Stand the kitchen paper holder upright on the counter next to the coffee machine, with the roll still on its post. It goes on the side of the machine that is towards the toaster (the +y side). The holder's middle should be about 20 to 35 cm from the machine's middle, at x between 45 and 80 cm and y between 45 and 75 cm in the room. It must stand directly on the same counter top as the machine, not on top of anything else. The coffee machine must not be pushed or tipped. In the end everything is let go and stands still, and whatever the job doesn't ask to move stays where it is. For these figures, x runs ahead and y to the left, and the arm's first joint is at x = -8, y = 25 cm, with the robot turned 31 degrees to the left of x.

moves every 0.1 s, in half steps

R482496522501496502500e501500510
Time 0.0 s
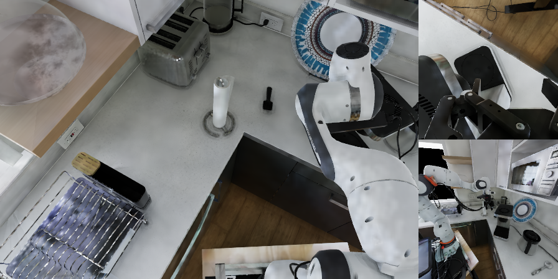C563 R604710363527596493404527499088e569637249

R427488575508482506500e499500538
R343476646516464515500e495502579
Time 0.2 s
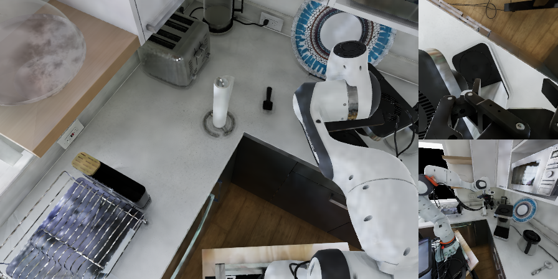C563 R600710367526597496403525496088e569637251

R244466709522446526500e488508623
R289474669516456521500e489510608
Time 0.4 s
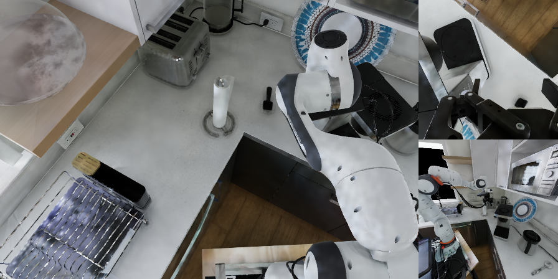C563 R587708376522598503403522488088e569637255

R239476679515448526500e480518632
R328486625510464520500e485516598
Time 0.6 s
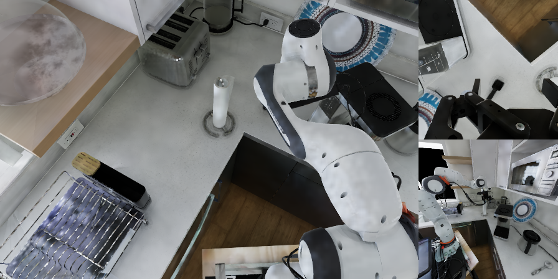C563 R563706390514598510405517475088e567638264

R263480634514454528500e474526613
R219474625515448535500e466536618
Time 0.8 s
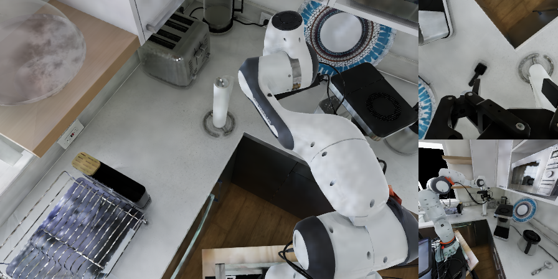C563 R547705398507599515407511465088e565639271

R272476595512458529500e470530593
R277478577511460528500e465534590
